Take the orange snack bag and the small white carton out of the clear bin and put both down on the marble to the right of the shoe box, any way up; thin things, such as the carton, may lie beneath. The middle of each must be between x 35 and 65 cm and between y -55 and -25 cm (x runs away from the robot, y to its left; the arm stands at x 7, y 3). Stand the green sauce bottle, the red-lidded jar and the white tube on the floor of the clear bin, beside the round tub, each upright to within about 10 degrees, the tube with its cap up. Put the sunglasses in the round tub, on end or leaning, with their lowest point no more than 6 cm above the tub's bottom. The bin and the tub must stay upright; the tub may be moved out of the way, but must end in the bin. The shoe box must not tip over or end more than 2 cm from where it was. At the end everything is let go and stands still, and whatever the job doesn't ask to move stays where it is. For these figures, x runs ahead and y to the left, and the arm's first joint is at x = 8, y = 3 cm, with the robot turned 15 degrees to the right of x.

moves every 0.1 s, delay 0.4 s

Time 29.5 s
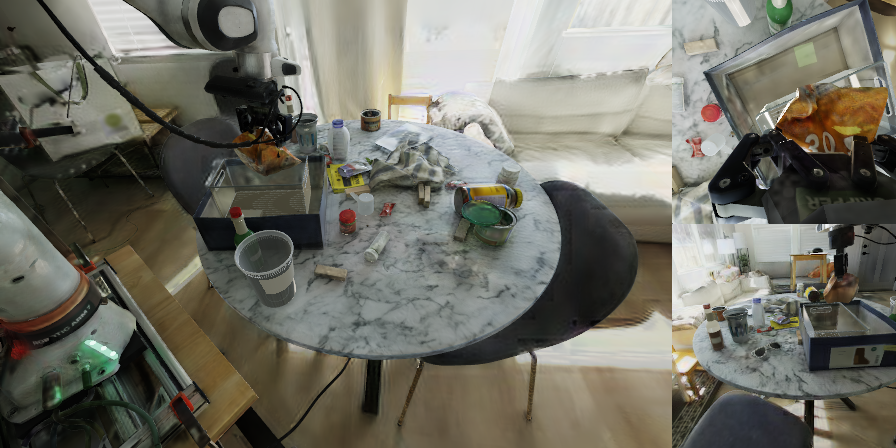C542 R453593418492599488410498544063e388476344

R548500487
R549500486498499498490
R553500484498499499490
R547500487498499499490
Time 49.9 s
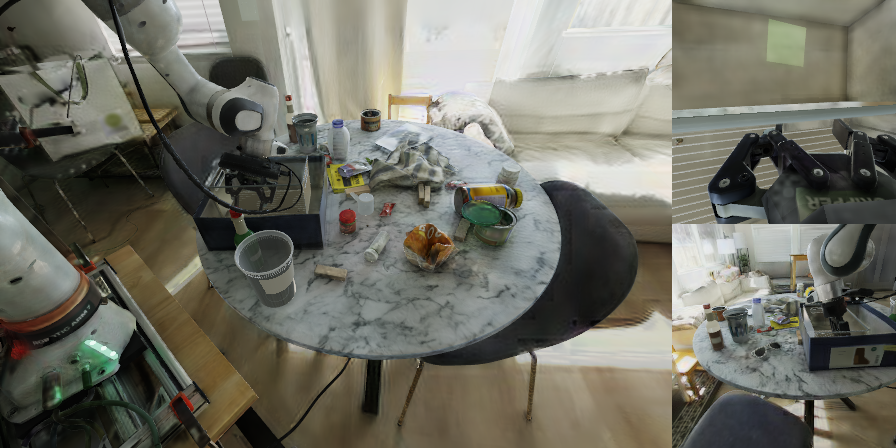C542 R427639420472593476404473508063e402491367

R494501512
R493502511
R494503507
R494504504
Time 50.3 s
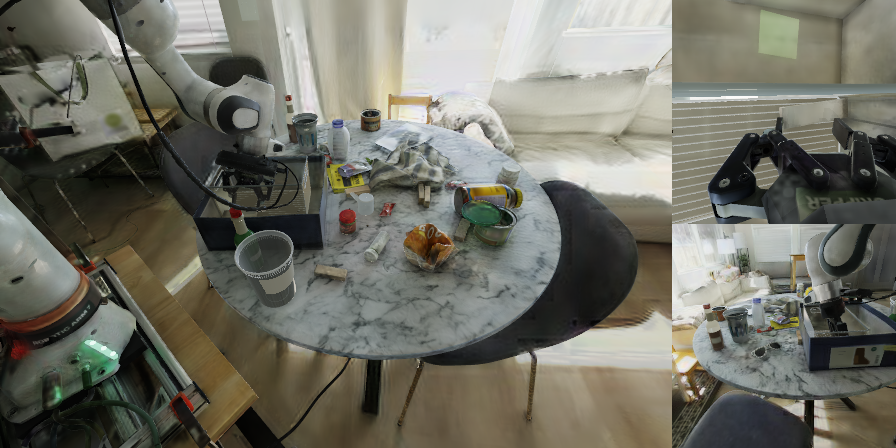C542 R425639423472593476404473508063e402491368

R499501502496503499500
R503497501496505499500
R507493500494510497500
R510490498493514496500
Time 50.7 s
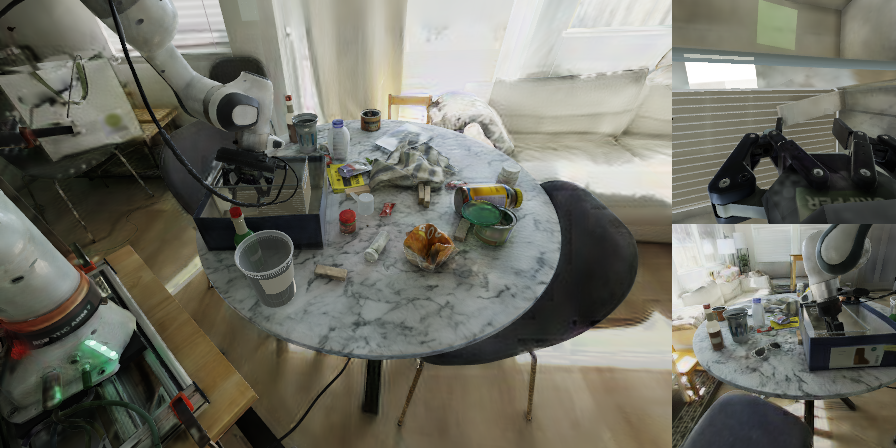C542 R425638426473594477404474508063e401491368

R512486496492518494500
R513483495491520493500
R512480494491521492500
R511478494490522491500
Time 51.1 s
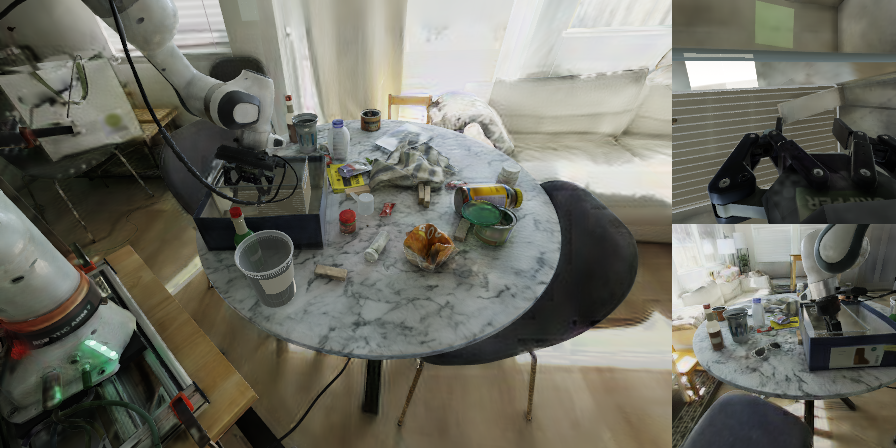C542 R426637427473594477404475513063e401491368

R509481494491519492500
R508484493492515493500
R505489493494509495500
R503493493495505497500
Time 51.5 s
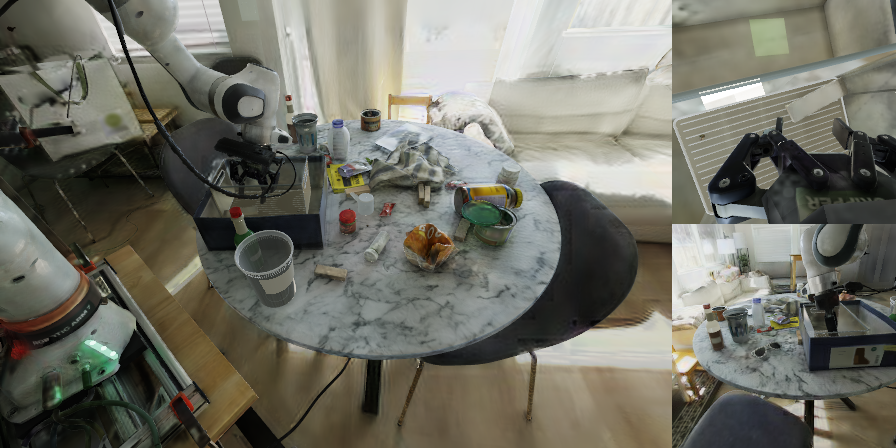C542 R431633427474594478408482533063e401490367

R501496493495502498500
R500497493495501498500
R500497493496501498500
R501497494496501498500
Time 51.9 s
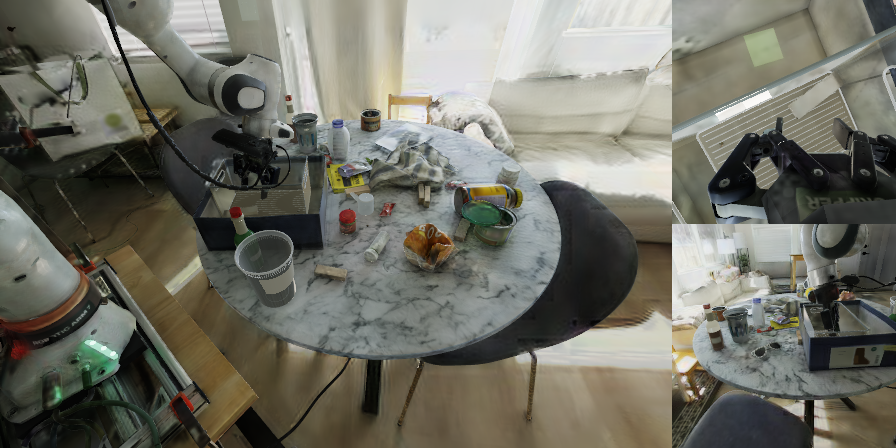C542 R433629427475594478413487547063e399489366

R501497495497500498500
R500498497
R500498498
hold
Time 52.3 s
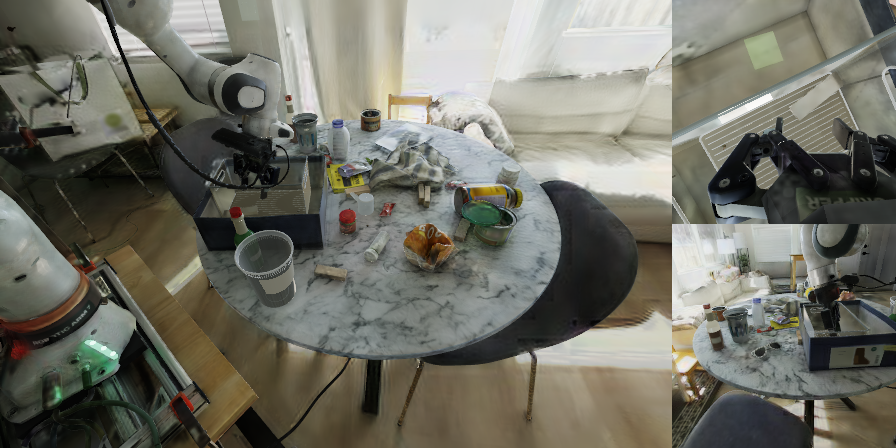C542 R433629426475594477413489549063e399488366

hold
hold
hold
hold
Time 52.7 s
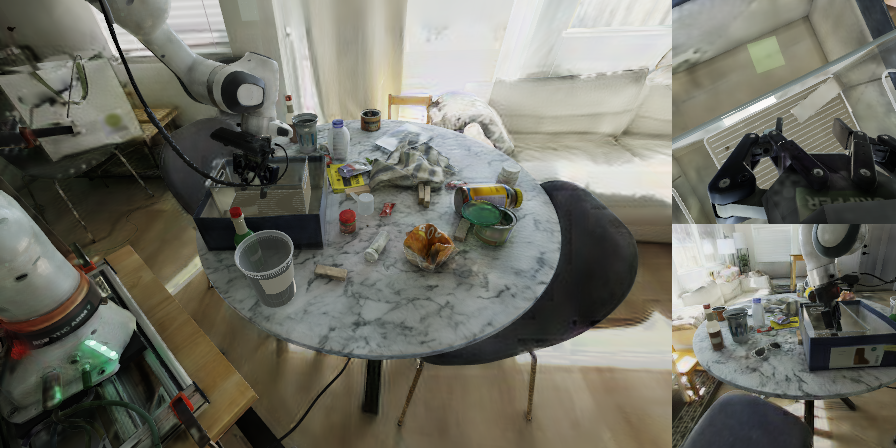C542 R433628425476594475413491549063e398488366

hold
R495511498501500499500
R491520496502500498500
R489526495502501497500
R490525497503501496500
R492524499503501496500
R494521500503501496500
R496520500503500497500
R497518501503500497500
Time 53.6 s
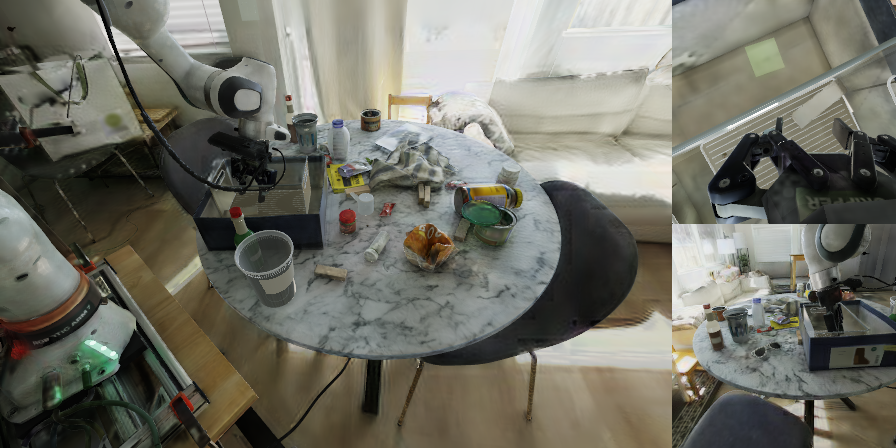C542 R431631423477594475413492549063e398488366

R497518501503500497500
R497517501502501497500
R496517501502501497500
R497516502502501498500
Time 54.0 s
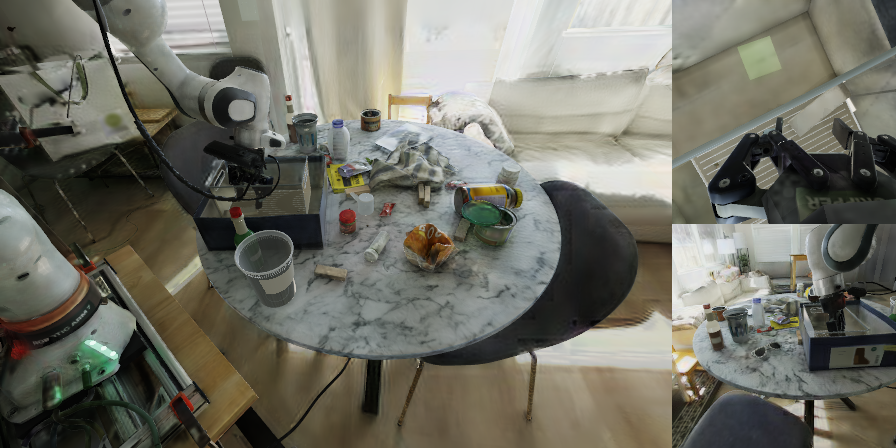C542 R429636422479595476413493549063e398488367

R498513503502500498500
R500511503
R500509504
R501508504
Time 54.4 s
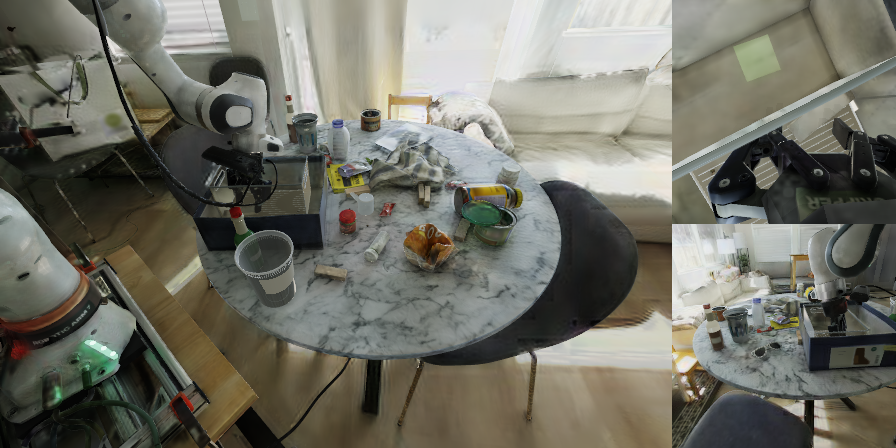C542 R428638422481595477413494549063e397489367

R501508504
R501508504
R500507503
R499506502
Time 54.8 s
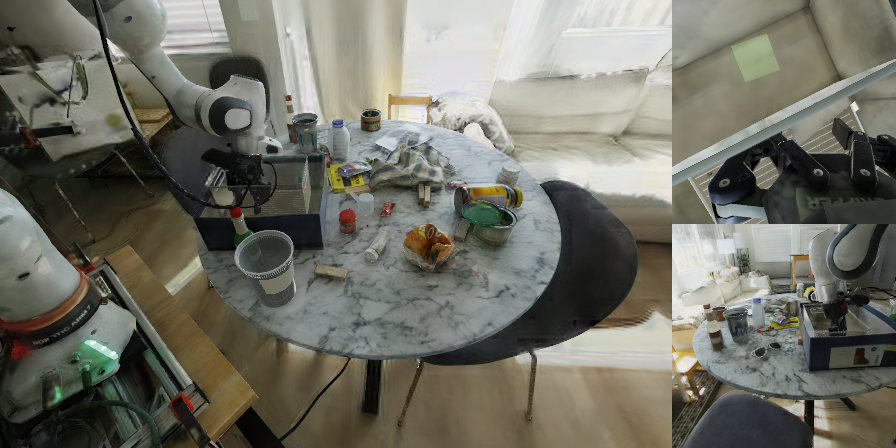C542 R427639421481595477413495549063e397489368

R499503501
hold
hold
hold
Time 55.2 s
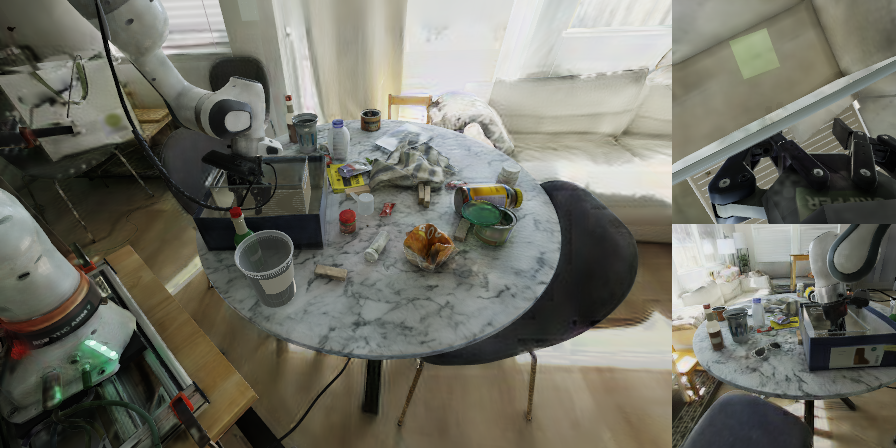C542 R427641422482596478413495549063e398490368

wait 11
R496498500
R492499500
R492499499
R494499498
R496500500
R497500503
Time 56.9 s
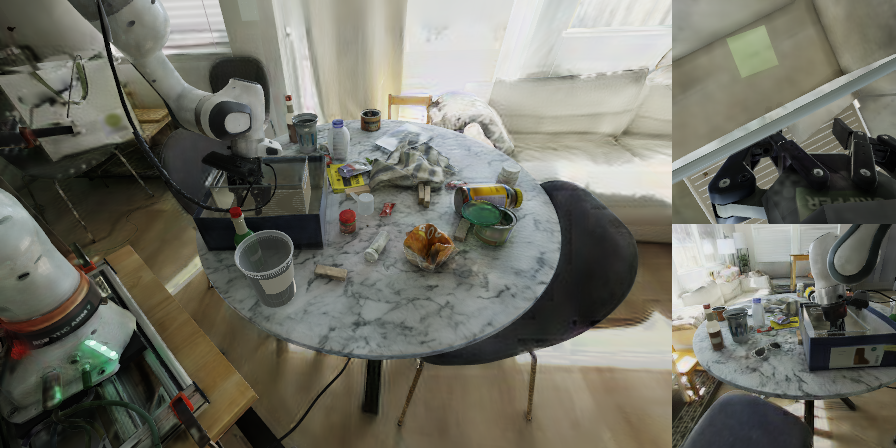C542 R427641423482596479413495549063e398490369

R497500507500501500500
R497500511501502500500
R497500514503506499500
R498501515505510499500
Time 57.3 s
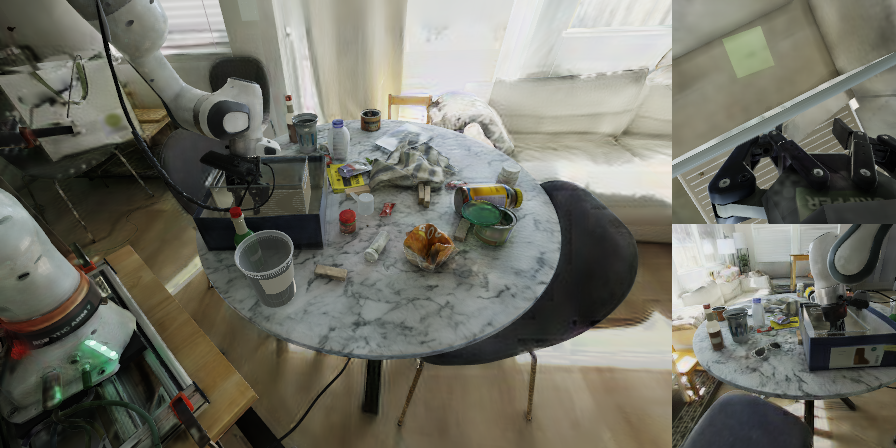C542 R426641423482596479413495549063e398490369

R498501514506514499500
R498501512506516499500
R498501509506517499500
R497500508506517499500
R497499507505516499500
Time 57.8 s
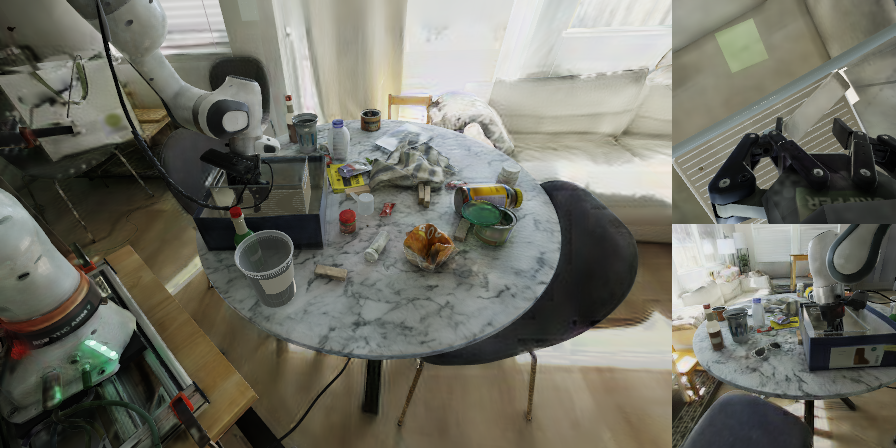C542 R426641426483597482416495554063e398490369

R497499506505516499500
R496499503504511500500
R496499501502507500500
R496500499501504501500
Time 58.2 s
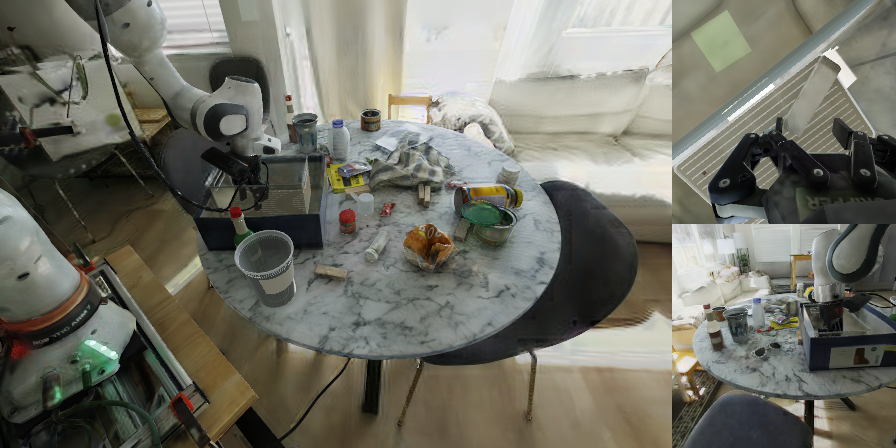C542 R427641430483598490425494566063e397489368

R496500500501503501500
R496500500
R497500500
R497500499
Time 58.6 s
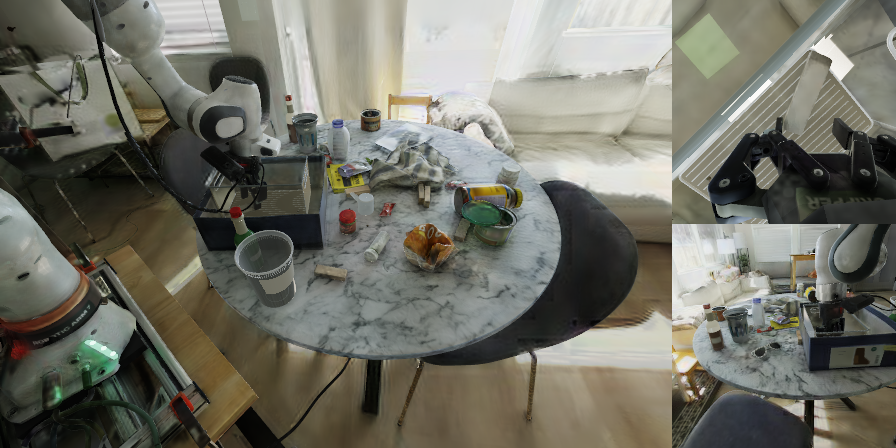C542 R427641431484599495431493572063e397489368

R498500499
hold
hold
hold
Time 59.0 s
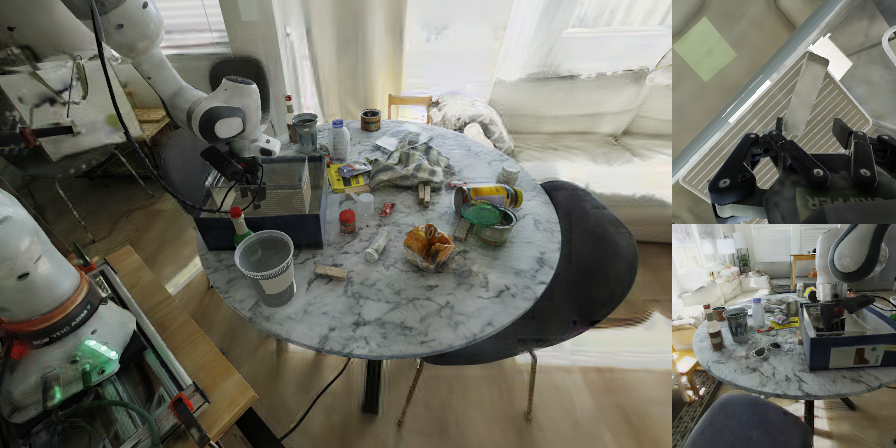C542 R427641431483598495433492574063e397489368

hold
hold
R500500501500499500460
R500500501500499500460
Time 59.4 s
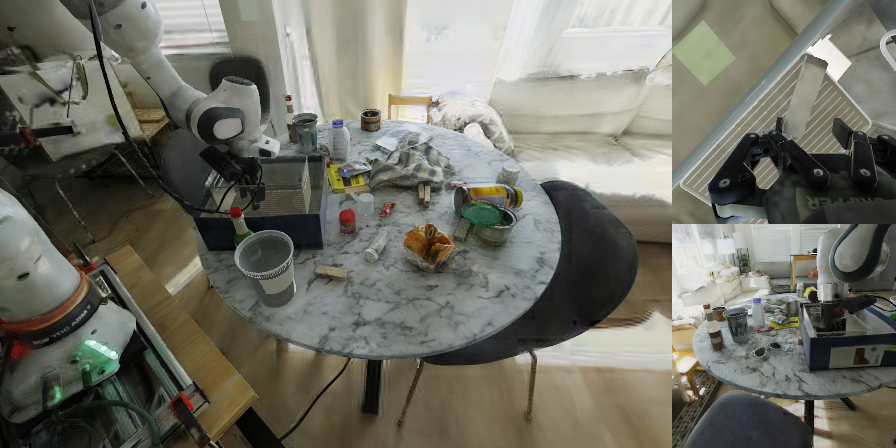C542 R426641431483598496434491574063e397489367

R500500501500500500460
R500500501500500500460
R500500500500500500460
R500500500500500500465
R500500500500500500474
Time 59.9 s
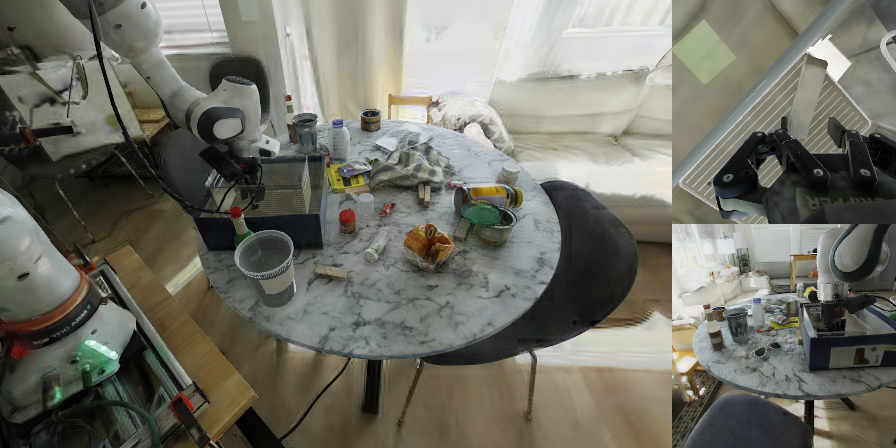C542 R426641431483598496433491574048e397488367

R500501500500500500477
R501501500500500500477
R501501500500500500477
hold
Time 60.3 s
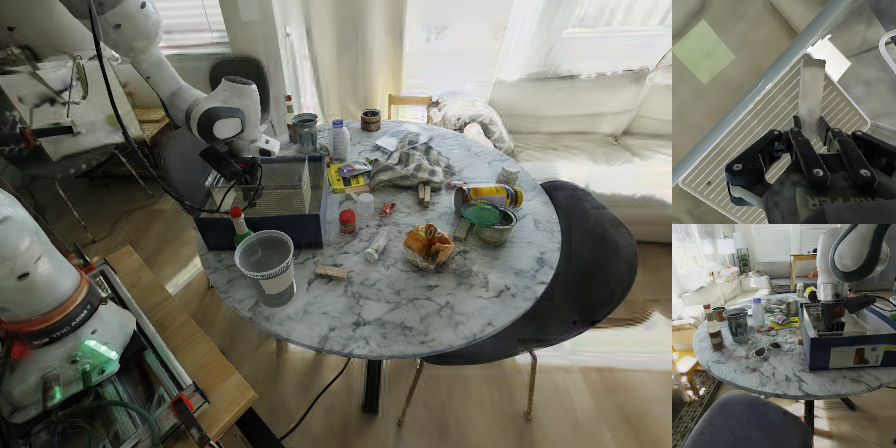C542 R426641431483598496433491574023e397488367

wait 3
R503487500
R506472501
R507449501
R505429500
R503416498
R502411495
R508425487497500499490
R515441480496501499490
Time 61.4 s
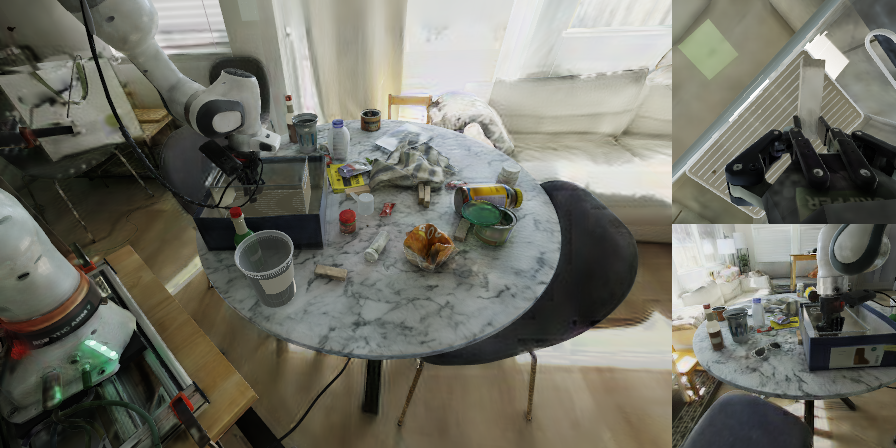C542 R428634432483598498433490574023e395486363

R525465471496501499490
R533483465496502499490
R538493461496501499490
R529498468496500500490
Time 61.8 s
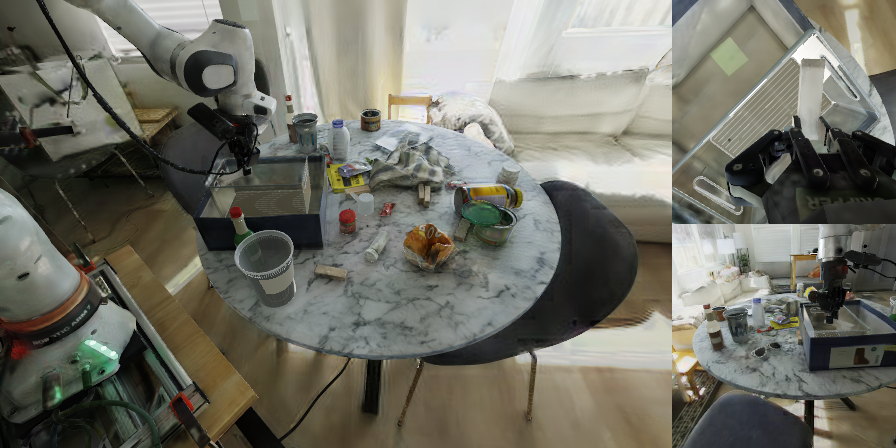C542 R429611433482598499432488572023e389479351

R528498468496499500490
R529497467496499500490
R534497464496499500490
R529497468497499500490
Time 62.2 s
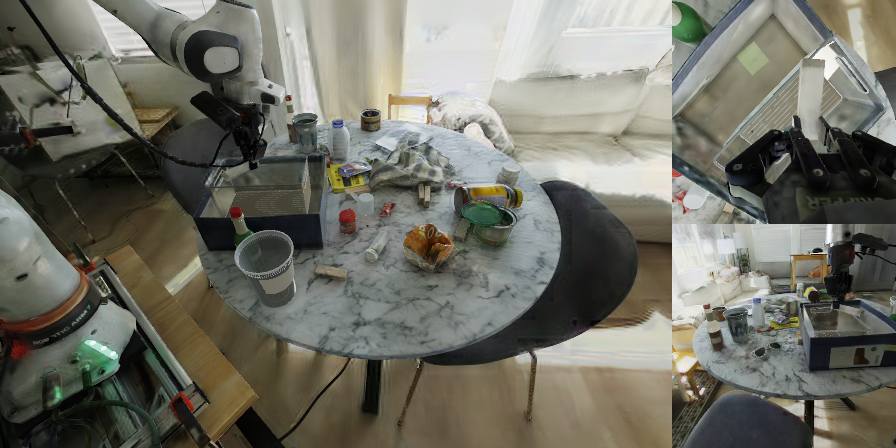C542 R438605425483598499434489574023e388476345

R531497467497499500490
R532497467497499500490
R535497464496499500490
R529497470496499500490
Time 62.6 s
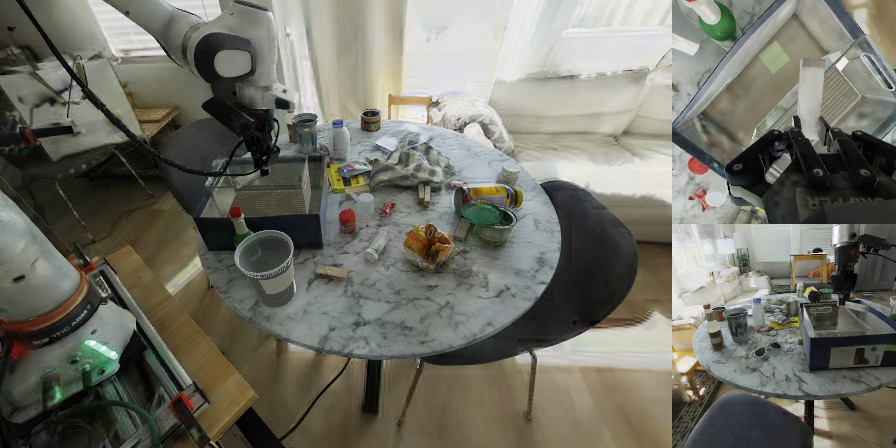C542 R447605418483598499434489574023e389476344

R531498470496499500490
R534499470496499500490
R539500467496499500490
R534500471496499501490
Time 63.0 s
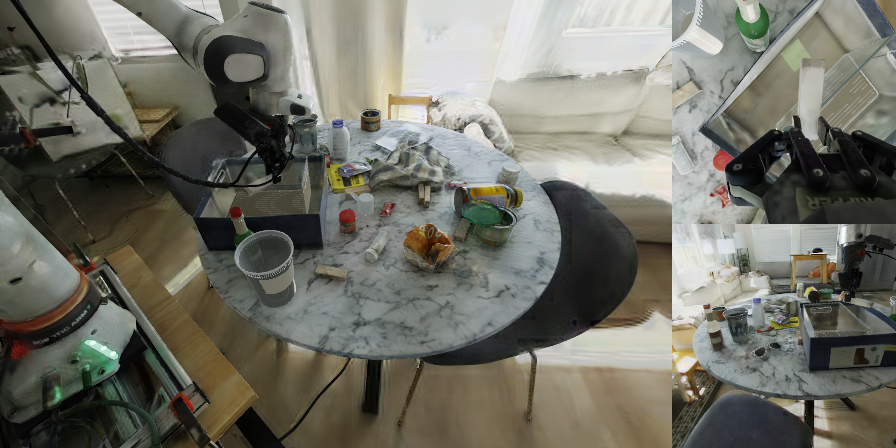C542 R456605409483599499434489574023e391476342

R535502470496499501490
R537502470496499501490
R540503468496499501490
R534503473495499501490
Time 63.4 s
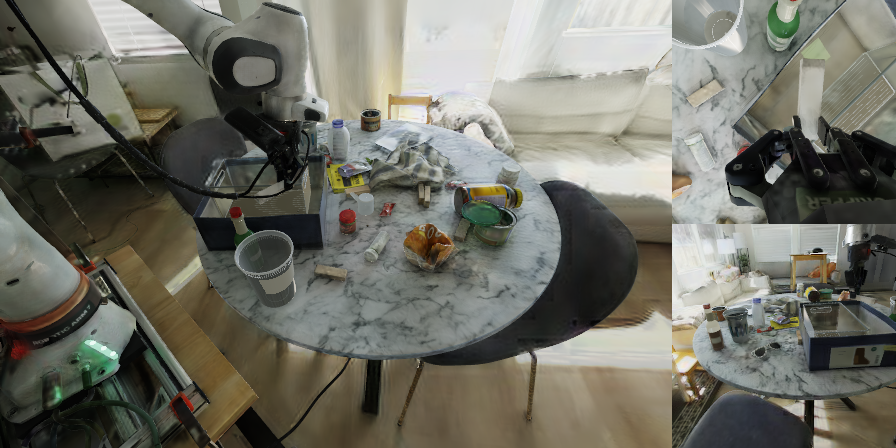C542 R464605401484599500434489574023e392477341

R535504472495499501490
R536505471495499502490
R540506467496499502490
R535505471496499502490
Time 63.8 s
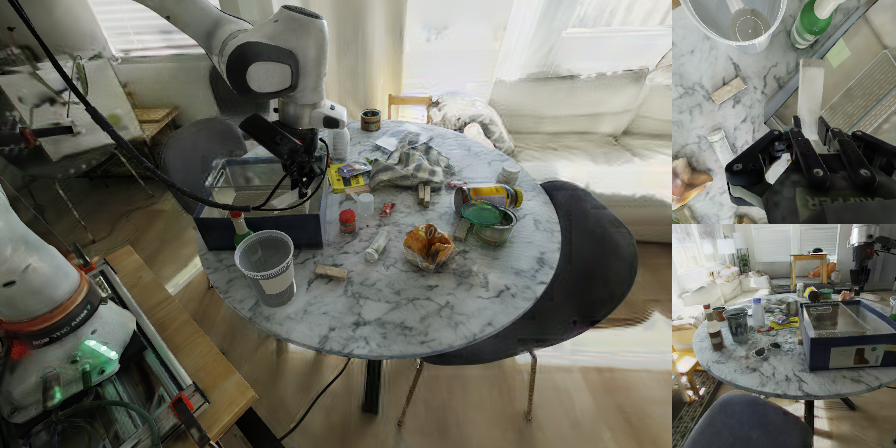C542 R473606393484599500434489574023e396478342

R535508471496499502490
R535511472496499502490
R538514471497499502490
R532513476497499502490
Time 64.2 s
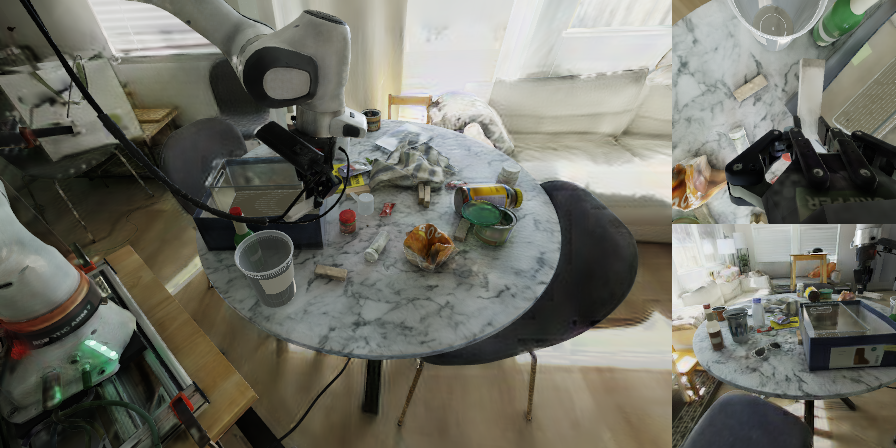C542 R482607385484599499434490574023e400479343

R533515476498500502490
R535517476498500502490
R539518473
R533516477
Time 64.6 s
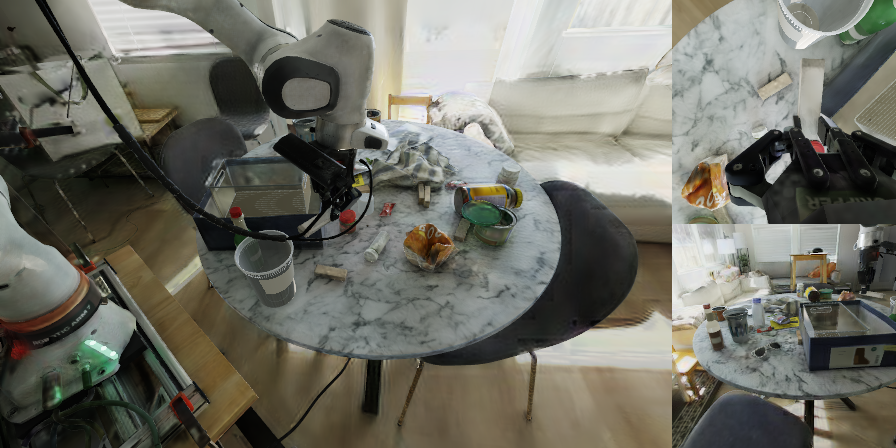C542 R491609377485599498433491574023e405482344

R535517476
R536518476
R539519473
R533517477
